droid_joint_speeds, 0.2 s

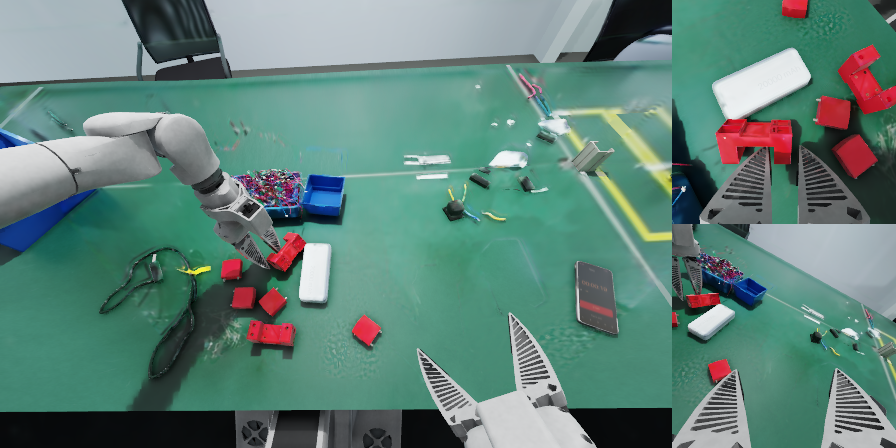R joints -138 -62 66 -167 113 -64 -56, 372 -272 222, 77 0 -63, 31 -87 39, 119. L joints -12 10 143 -39 -57 -20 -70, 577 87 41, -15 -23 -96, -87 50 1, 36. Camera 305 -114 630, 53 6 -85, 5 -100 -5

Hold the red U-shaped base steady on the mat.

[0.00, 0.00, 0.00, 0.00, 0.00, 0.00, 0.00, 0.01, 0.04, -0.02, 0.01, 0.00, 0.01, 0.00, 0.05, 0.68]
